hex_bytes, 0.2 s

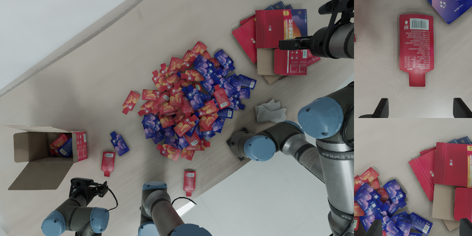R 384 560 281, -6 89 45, 99 0 13, 88. L -397 892 -277, 3 99 16, 99 -2 -11, 76. Camera 999, 0 100 5, 100 0 0

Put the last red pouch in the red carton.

8008008008008008000009277E196D8216A5866226
